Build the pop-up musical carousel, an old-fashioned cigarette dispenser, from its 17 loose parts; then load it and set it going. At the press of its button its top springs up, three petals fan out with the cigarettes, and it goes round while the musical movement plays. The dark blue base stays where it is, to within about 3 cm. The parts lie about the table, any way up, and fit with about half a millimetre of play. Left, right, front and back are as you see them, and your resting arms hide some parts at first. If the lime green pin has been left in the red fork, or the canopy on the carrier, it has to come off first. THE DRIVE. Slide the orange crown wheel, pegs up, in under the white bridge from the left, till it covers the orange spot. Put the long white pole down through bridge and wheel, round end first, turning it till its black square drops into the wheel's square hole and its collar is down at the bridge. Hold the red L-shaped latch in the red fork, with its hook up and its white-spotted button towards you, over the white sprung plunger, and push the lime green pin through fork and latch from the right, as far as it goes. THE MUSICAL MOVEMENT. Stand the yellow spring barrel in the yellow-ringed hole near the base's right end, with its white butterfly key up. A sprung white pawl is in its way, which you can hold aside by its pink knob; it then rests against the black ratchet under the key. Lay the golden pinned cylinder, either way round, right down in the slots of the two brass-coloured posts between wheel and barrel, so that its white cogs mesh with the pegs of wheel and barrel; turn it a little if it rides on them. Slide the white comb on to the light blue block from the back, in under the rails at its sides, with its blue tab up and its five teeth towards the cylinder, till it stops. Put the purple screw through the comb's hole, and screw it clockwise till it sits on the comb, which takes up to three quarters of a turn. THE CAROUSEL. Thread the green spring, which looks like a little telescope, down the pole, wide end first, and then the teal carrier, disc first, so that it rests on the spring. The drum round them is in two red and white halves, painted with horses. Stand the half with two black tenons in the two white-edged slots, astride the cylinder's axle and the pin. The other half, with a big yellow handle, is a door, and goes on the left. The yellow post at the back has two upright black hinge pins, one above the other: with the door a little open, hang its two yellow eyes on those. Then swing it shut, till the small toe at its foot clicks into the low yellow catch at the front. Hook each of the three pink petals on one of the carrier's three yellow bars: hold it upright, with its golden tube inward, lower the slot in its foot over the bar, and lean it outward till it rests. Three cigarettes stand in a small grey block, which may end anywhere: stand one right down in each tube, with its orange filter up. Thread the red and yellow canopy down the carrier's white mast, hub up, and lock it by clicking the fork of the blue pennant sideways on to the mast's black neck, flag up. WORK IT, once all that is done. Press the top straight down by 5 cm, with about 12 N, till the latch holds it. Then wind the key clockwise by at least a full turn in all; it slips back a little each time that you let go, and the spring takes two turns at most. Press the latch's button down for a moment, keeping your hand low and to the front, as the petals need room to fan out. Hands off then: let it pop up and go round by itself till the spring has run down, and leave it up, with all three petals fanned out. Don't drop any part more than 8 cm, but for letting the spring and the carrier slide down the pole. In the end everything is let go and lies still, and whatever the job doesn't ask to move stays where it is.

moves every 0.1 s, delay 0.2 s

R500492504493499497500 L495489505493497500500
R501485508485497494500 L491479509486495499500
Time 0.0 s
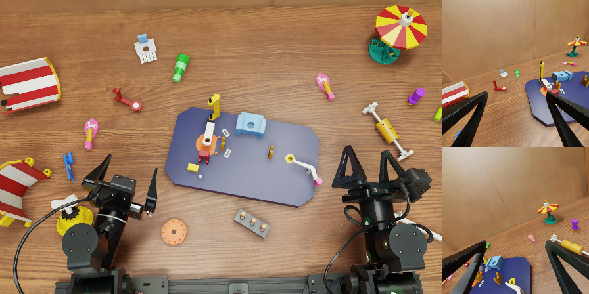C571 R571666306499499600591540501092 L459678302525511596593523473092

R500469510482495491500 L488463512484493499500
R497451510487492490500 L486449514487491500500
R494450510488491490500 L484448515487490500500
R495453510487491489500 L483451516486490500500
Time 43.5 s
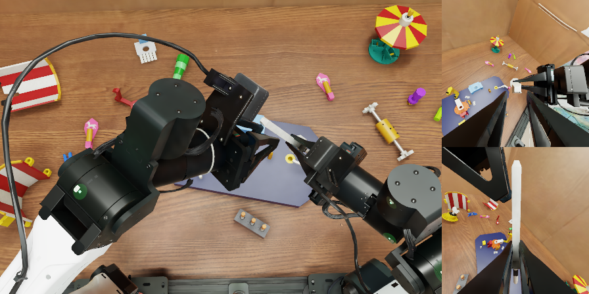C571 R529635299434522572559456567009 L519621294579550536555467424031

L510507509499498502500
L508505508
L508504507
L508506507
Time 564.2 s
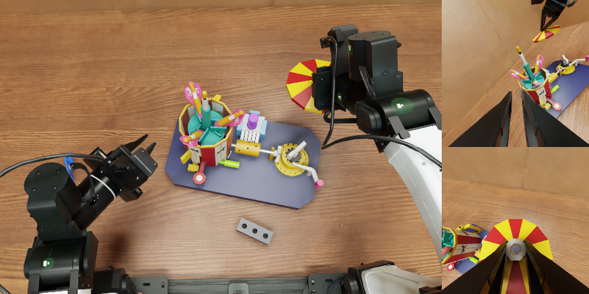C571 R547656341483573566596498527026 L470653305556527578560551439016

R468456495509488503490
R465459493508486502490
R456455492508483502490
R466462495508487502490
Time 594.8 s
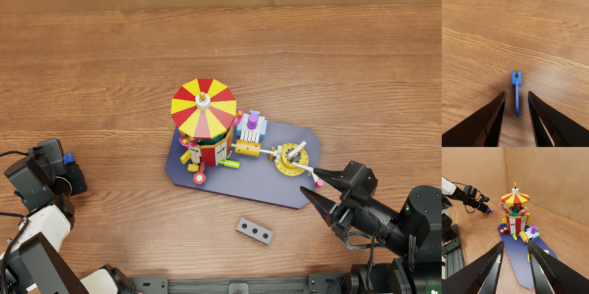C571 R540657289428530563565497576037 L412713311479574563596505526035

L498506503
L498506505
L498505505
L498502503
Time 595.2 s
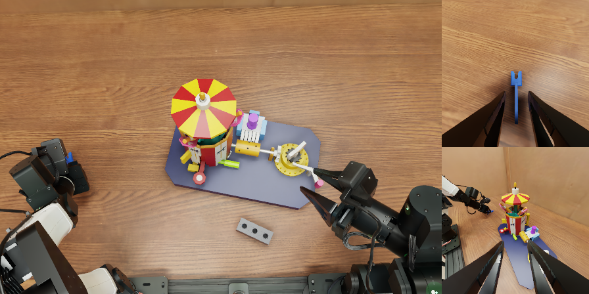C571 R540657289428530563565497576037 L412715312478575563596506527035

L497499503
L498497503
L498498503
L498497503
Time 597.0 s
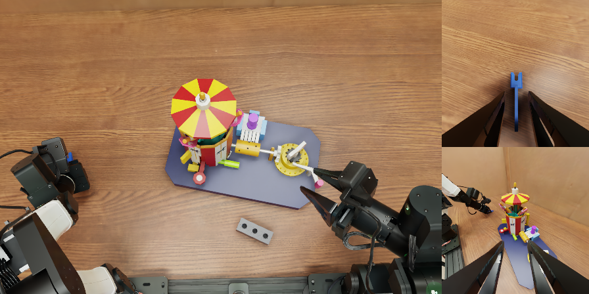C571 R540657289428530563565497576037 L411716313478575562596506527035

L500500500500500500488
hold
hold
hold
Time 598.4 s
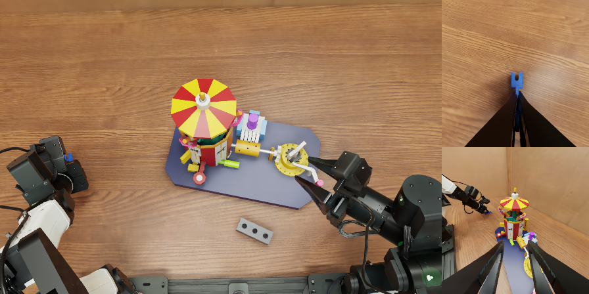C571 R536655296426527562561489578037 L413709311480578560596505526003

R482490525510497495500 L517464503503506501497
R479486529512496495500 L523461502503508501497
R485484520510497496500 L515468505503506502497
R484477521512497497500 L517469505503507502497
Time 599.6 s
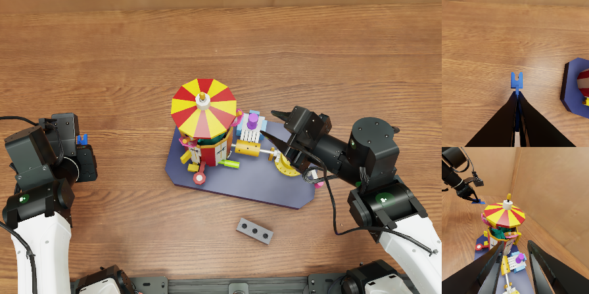C571 R523655315423525559552471580037 L433680312495577563600505503003

R495480500506499501500 L525474500501507500497
R497483500505499501500 L531469500502509500497
R499489500503499501500 L520475501503506500497
R500494499 L520476501503506500497
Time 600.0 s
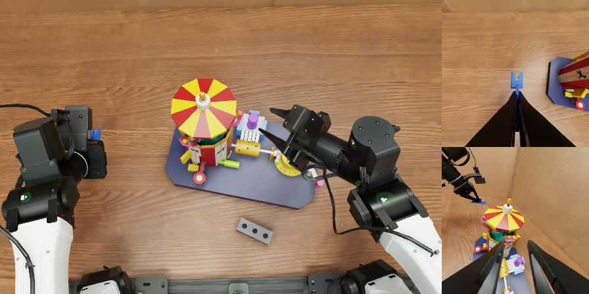C571 R522652316423522559552468579037 L441672312501577564600505492003

R500496499 L525476499501507500497
R500497499 L532471500501510500497
R500497500 L521477501501506500497
L520480501500506500497
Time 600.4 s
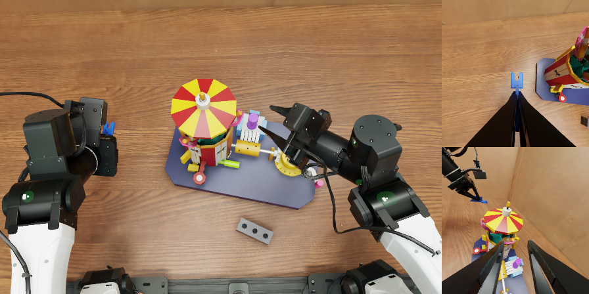C571 R522651316423521560552467579037 L450664311508576564598505482003

L524481499499507500497
L531475500500509500497
L522481501501506500497
L522482501500506499497
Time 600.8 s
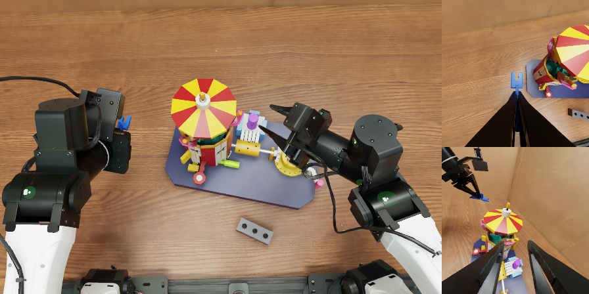C571 R522650316423521560552467579037 L459656311515576563596505472003

L525482499499507500497
L532477500499509500497
L522483501500506500497
L523485501500506500497
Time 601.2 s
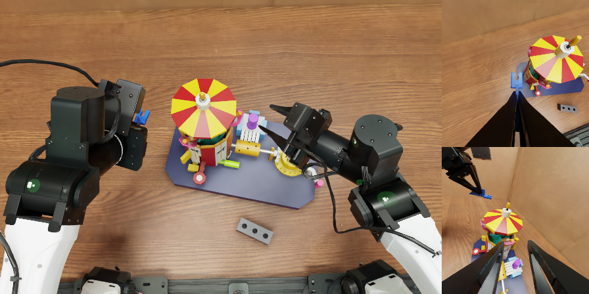C571 R522650316423521560552467579037 L468649311522576561592504462003

L527487500499508500497
L532484500500509500497
L521489500500506500497
L517494500499505500497
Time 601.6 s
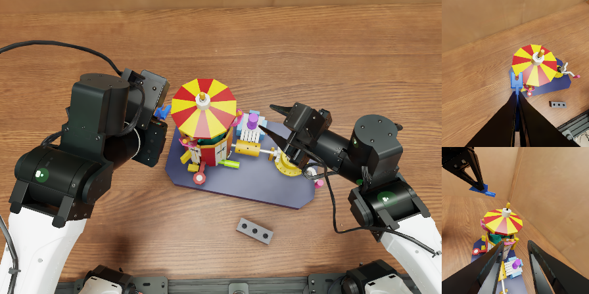C571 R522650316423521560552467579037 L478643311528576559588504452003

L516496500499505500497
L513498501499504500497
L511502502
L511504503499502500497
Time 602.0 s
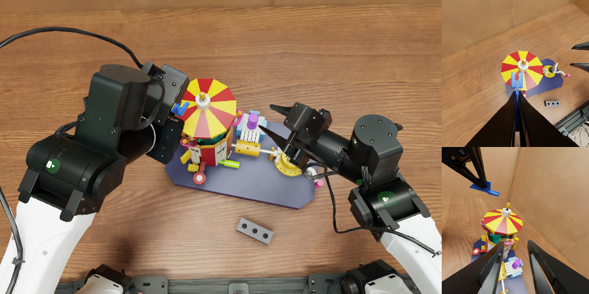C571 R522650316423521560552467579037 L483641311532576557585504447003

L510504503
L507504505
L504505506
L503508506
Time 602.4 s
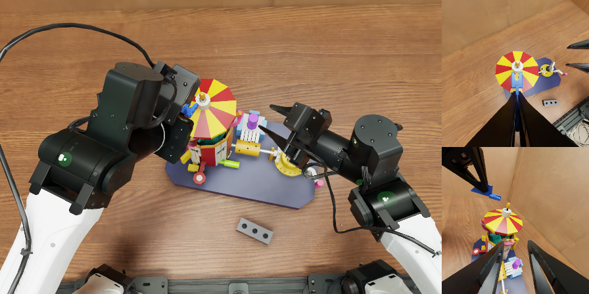C571 R522650316422521560552467579037 L486642311533577555584503445003

L503512505
L502516504
L501518502497500502497
L500516501497500502497
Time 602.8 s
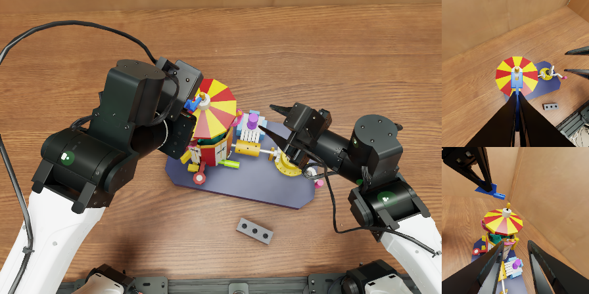C571 R522650316422521559552467579037 L488642313534574558584504445003

L500514500497500502497
L500513500
L500513500
L500511500
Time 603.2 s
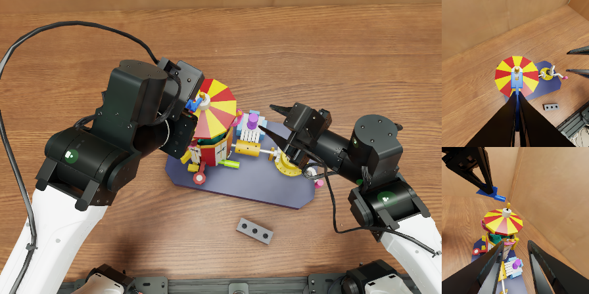C571 R522650316422521559552467579037 L488643314534575557584504445003

L500506500
L500502500
hold
hold
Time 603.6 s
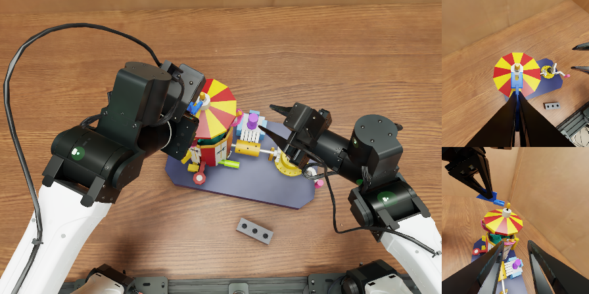C571 R522650316422521559552467579037 L488646314533577555584504445003

L500504502501502499497
L500507503501503499497
L499507501500503499497
L499504500500504499497
L499503501501505498497
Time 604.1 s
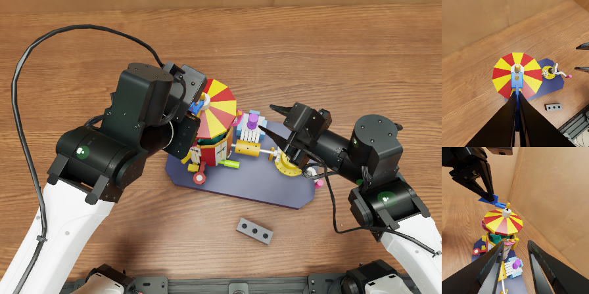C571 R522650316422521559552467579037 L488648315533576555583504444003

L499503500501505498497
L500503500500504499497
L501502499
L501502499
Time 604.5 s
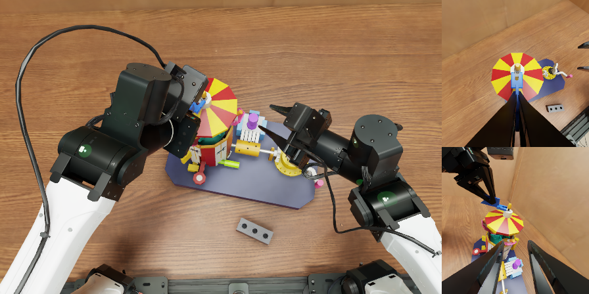C571 R522650316422521559552467579037 L489649316536575556581505442003

L500502499
L500502499
L501502499
L501502499
L500502499
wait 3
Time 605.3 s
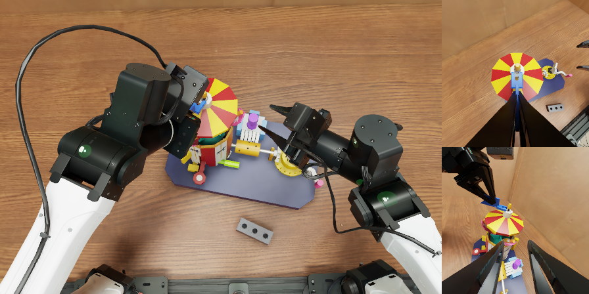C571 R522650316422521559552467579037 L489649316536575555581505441003

hold
hold
hold
hold
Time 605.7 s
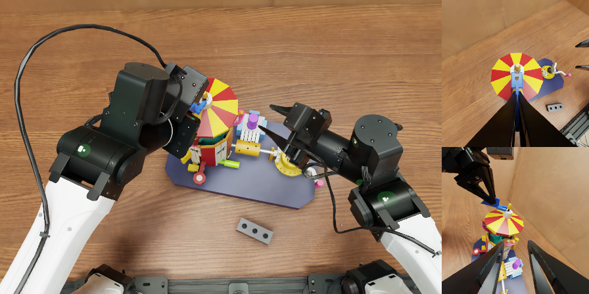C571 R522650316422521559552467579037 L489649316537575555580504441003

L502501502
L503501503
L504501504
L504501505
L505501506499499501497
L506501506
L506501507
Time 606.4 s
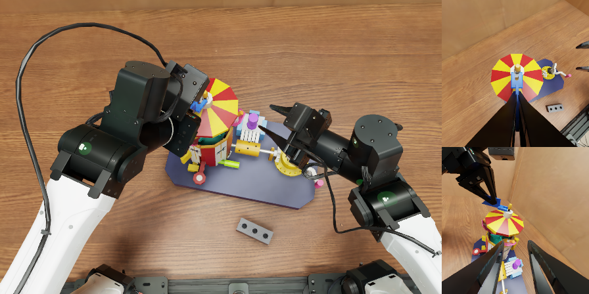C571 R522650316422521559552467579037 L489649317537575555580504441003

L505501507499498502497
L506501508
L506500508
L505500507499498501497
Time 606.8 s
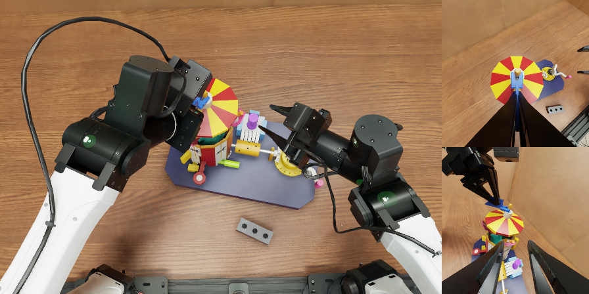C571 R522650316422521559552467579037 L491649319537575554580504440003

L504500507499497501497
L503500505499497501497
L503500503
L502500503
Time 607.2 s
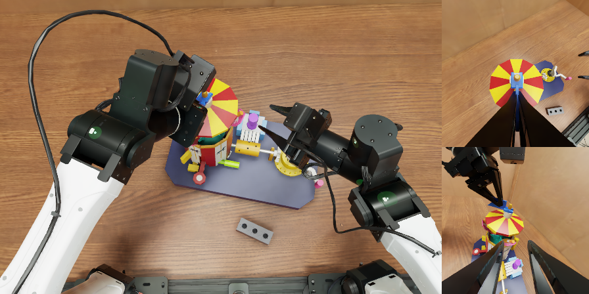C571 R522650316422521559552467579037 L491649320537576554580503440003

L502501503
L502501503
L502501503
L502501503
L502501503
L500501501
L498501499
L497501498
L498501498500498502515
L498501498500498502515
L498500499500498501510
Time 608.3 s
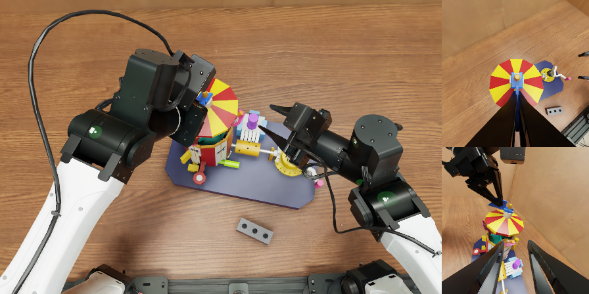C571 R522650316422521559552467579037 L491649320537576553580503441006

L499497500
L499497500
L499497500
L499497500
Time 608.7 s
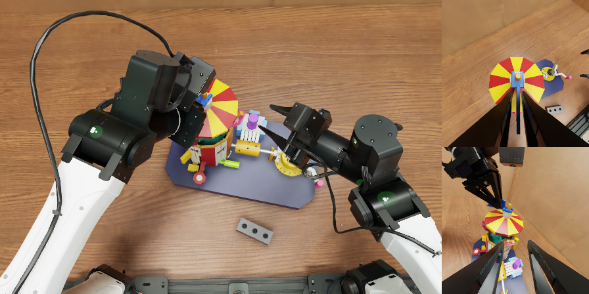C571 R522650316422521559552467579037 L491650320536577553581503441017

L500497499
L500497499
L501497499
L500497499
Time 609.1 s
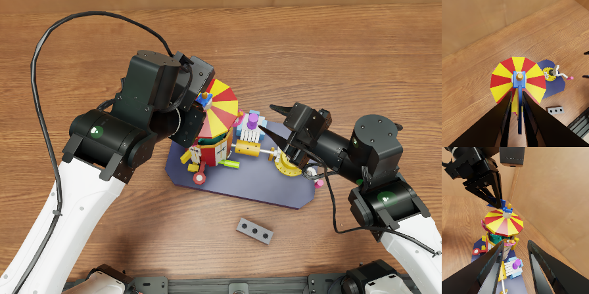C571 R522650316422521559552467579037 L491650320535577553582503442017

L500497499
L500497499
L500497499
L500497500
L500498500
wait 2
R504506500499496493500 L497492495
R508512500499492486500 L494486491
R509514501500489482500 L492478489
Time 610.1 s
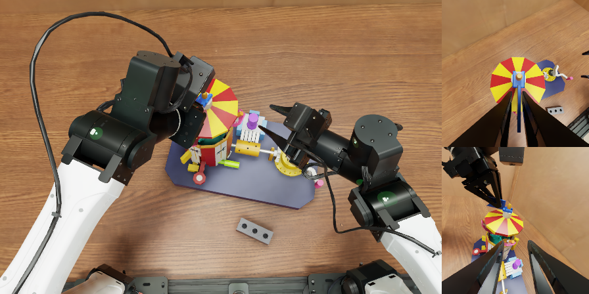C571 R522651315422523558550468580037 L491650319535577553582503442017

R508513500503486481500 L492470490503500499500
R507512499505484480500 L493469492504500499500
R507513499505483480500 L494472494504500499500
R507513501506482480500 L501478503502500500500
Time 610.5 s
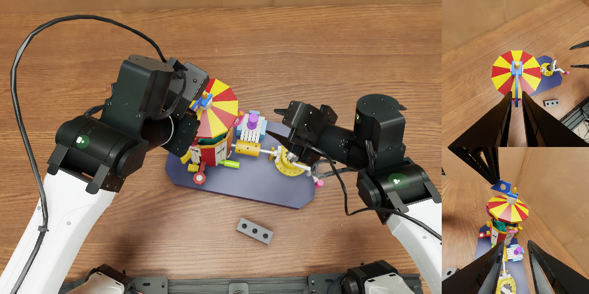C571 R526656315424543548535465587037 L488645313534579552582503442017

R508514502506483480500 L506483511499500502500
R509514502505483480500 L514490526497498503515
R510515502505483480500 L521501536494497505515
R511517504505484479500 L520506534494497505510
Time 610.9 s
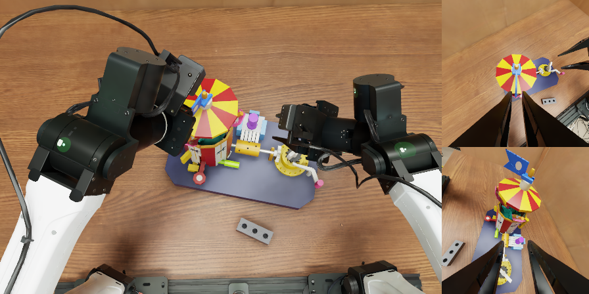C571 R529661314427559534512462592037 L489638314533579551582503442024

R512519504505484478500 L516507529495496504500
R513521504504485477496 L510507521498497503500
R514521504503485477500 L508509517500497502500
R514522503502485477500 L505518512
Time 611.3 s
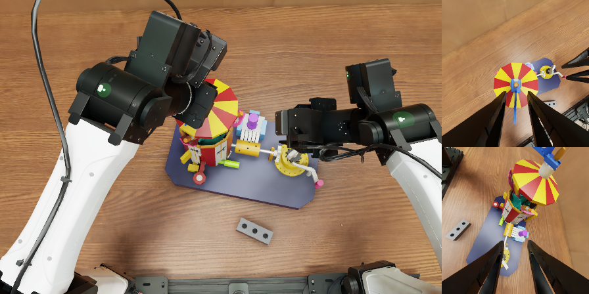C571 R533664315436573524490462592036 L494641323528584546583504444034

R513522502501484477500 L504526510
R513523501501484476500 L500526504
R514523501500484476500 L499514500
R515523500500485476500
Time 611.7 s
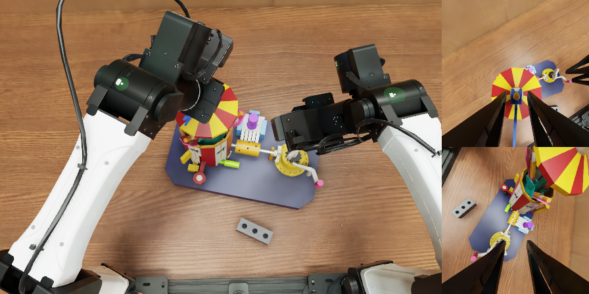C571 R536669316451586515469467589034 L496648325526585545583504445034

R516523501499485476500
R516523500499485475500
R516523500499485475500
R517523499498485475500
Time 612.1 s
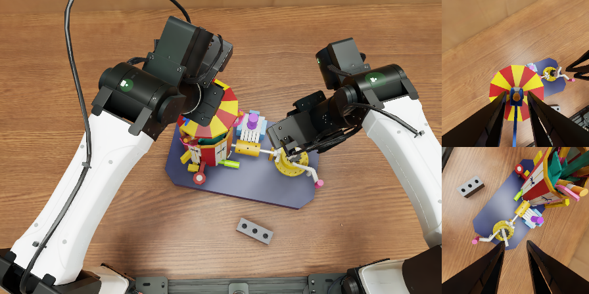C571 R540675316469595508450476583034 L496648325526585546583505445034

R518523500498485475500
R515524500499489481500
R511522500499492486500
R509521497498495491500
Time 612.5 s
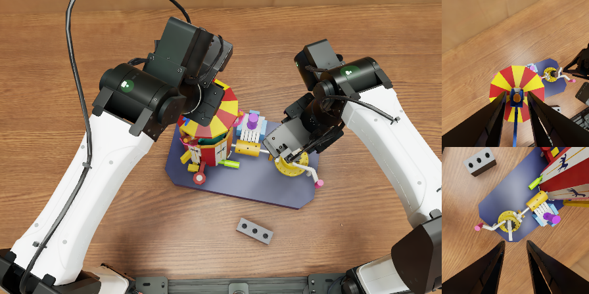C571 R543680317489599504435490575034 L496648326526585546584505445034

R507524494496496492500
R507525491495497493500
R506525490495497493500
R506524490495498494500
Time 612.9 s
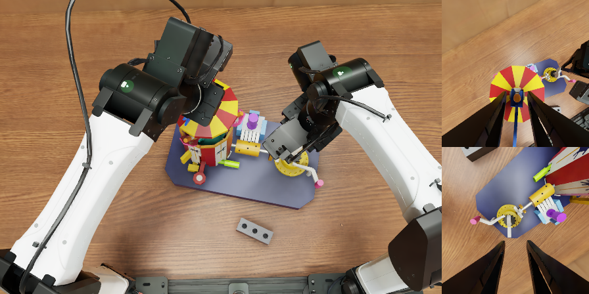C571 R544682319493599507433490573034 L496648326526585547584505445034

R506524490494498494500
R506522489494498494500
R505520489494498495500
R505517489495498495500
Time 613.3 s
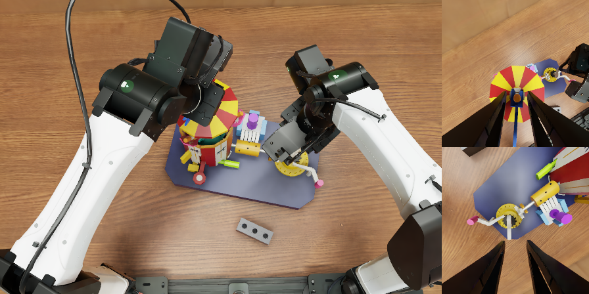C571 R545685319494600507432491573034 L496648326526585547584505445034

R504516489495498495500
R505516489495498495500
R505516489495498496500
R504512492496499497500
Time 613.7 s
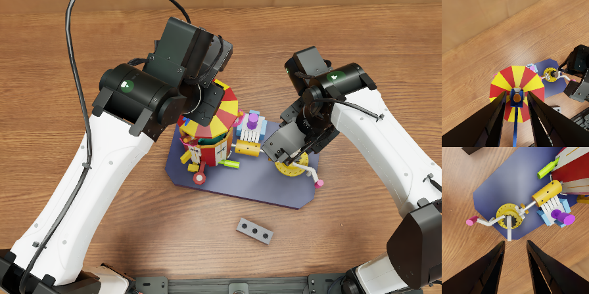C571 R545686318495600506432492572034 L496648326526585547584505445034

R502507496497499498500
R501503498
R501501498
hold
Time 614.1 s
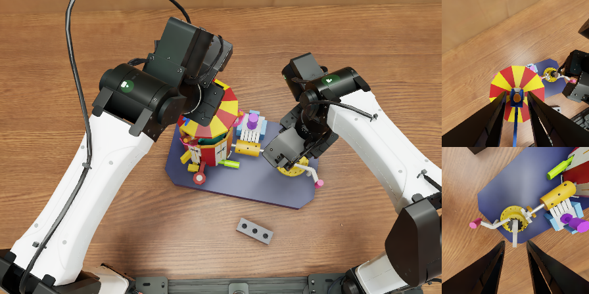C571 R546689317498600503431497572034 L496648326526585547584505445034

hold
L500504500
L500508499
L500512498
L500513498
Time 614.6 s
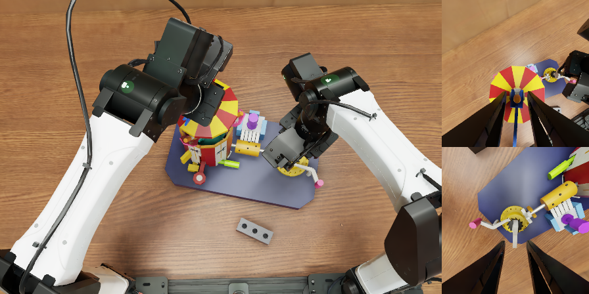C571 R546689317498600503430497572034 L496649326526584547584505445034

L500512499
L500512499
L499512499498500500500
L498513498497500501500
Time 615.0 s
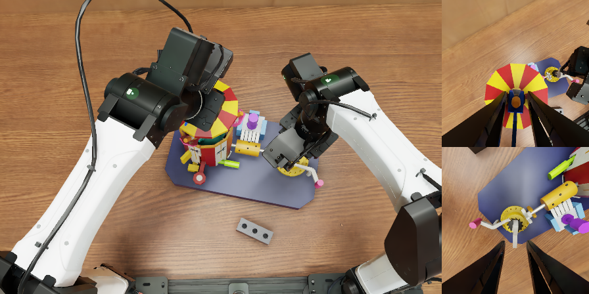C571 R546689317498600503430497572034 L496654325526585547583505445034

L498514498496500501500
L497519497494500502500
L497525496493500503500
L497531495493500503500
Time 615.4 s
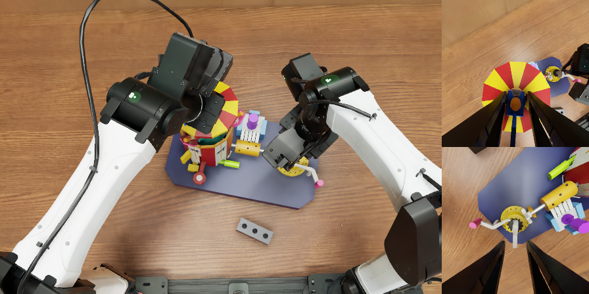C571 R546689317498600503430497572034 L496655325526585547583505445034

L496536494492500504500
L496539493490500505500
L496542493489500505500
L495545492488500505500
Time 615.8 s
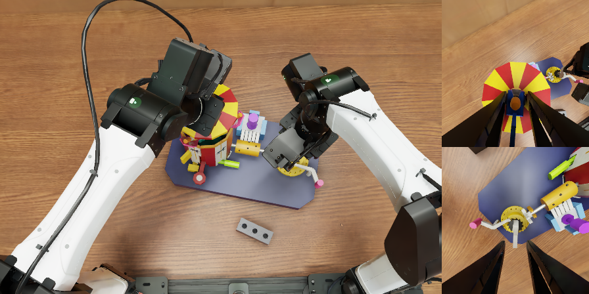C571 R546689316498600502430497572034 L496658325526584548584505445034

L495546491488500506500
L494547490488500506500
L494548490487500506500
L494548489487500506500
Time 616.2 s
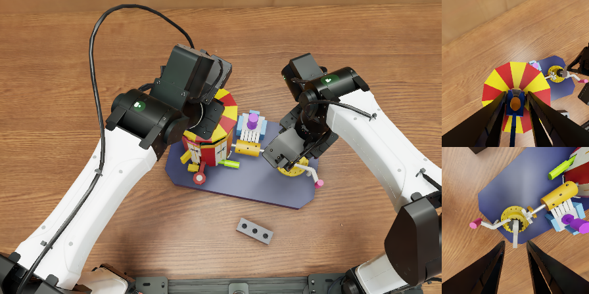C571 R546689316498600502430497572034 L496662325526584548584505445034

L494544489487500506500
L494544488487500506500
L494544488487500506500
L493545488487500506500
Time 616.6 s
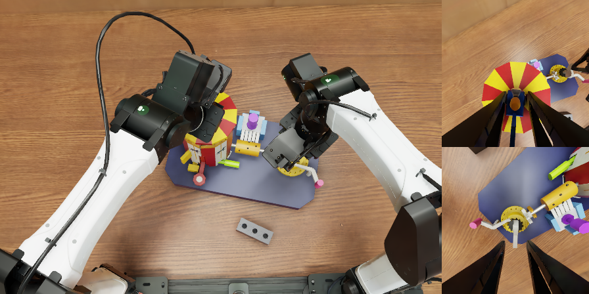C571 R546689316498600502430497572034 L496665325526584548584505445034

L494543488486500506500
L493542487486500506500
L493542487486500506500
L493544487486500507500
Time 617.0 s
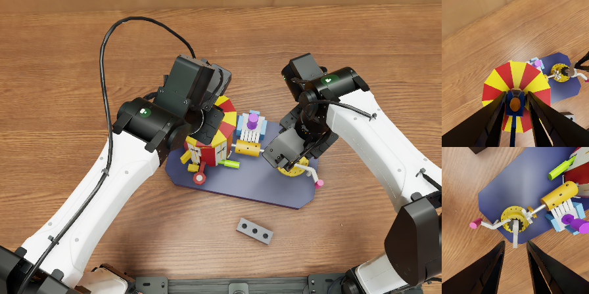C571 R546689316498600502430497572034 L496668325525585547584505445034

L493545487486500507500
L493545486485500507500
L492545486485500507500
L492544485485500507500
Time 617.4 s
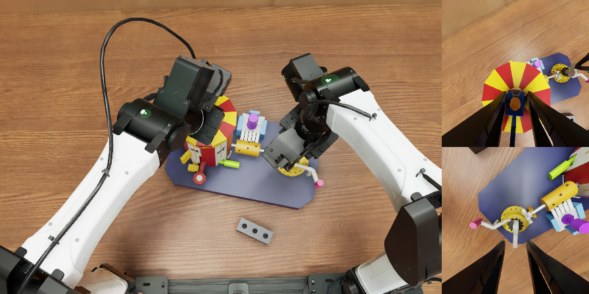C571 R546689316498600502430497572034 L496668325526584548584505445034

L492544485485500507500
L493545486485500507500
L493545486485500507500
L493544486485500507500
L492545485484500507500
L492544485484500507500
L494536488487500506500
L496528490489500505500
L497520493491500503500
L499512496493501502500
L500506497495501501500
L501500499496500500500
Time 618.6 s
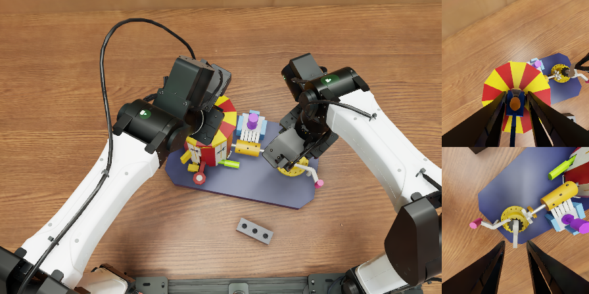C571 R546689316498600502430497572034 L496668325526584548584505445034

L501495501498500500500
L502490502499500499500
L502487503
L503482504
